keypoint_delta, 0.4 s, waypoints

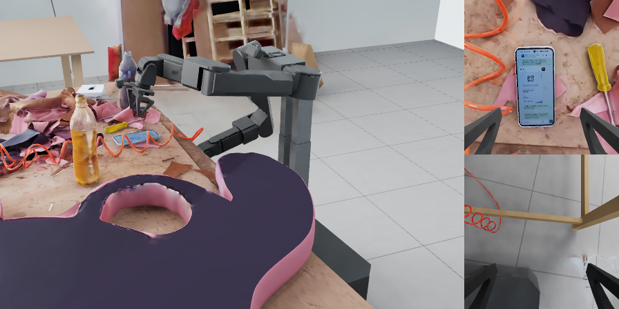R -216 1253 2326, -52 83 -20, -51 -12 85, 99. L -356 774 2006, -30 94 -15, -45 0 89, 87. Base. Camera 892, 0 43 90, 100 0 0

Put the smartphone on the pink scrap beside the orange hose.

R500500500500500500500500500 L501498492501501495499501504
